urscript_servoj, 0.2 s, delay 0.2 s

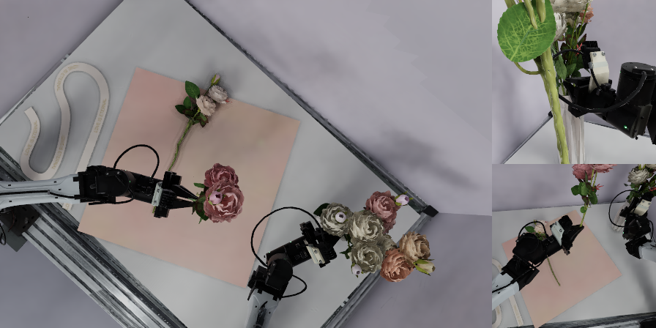R joints 16 117 70 57 39 4, 561 -340 267, 92 -38 12, 36 92 17, 3. L joints -44 111 89 25 20 2, 391 -52 349, 45 -89 3, -89 -45 -9, 4. Camera 460 -122 1350, 6 5 -100, 66 -75 0
servoj([0.2819, 2.0467, 1.2244, 0.9883, 0.6891, 0.0721]) # right
rq_move(248) # right
servoj([-0.7683, 1.9387, 1.5473, 0.4450, 0.3505, 0.0316]) # left
rq_move(243) # left

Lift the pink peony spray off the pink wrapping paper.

servoj([0.2843, 2.0457, 1.2300, 0.9921, 0.7001, 0.0621]) # right
rq_move(255) # right
servoj([-0.7683, 1.9387, 1.5474, 0.4433, 0.3505, 0.0316]) # left
rq_move(255) # left
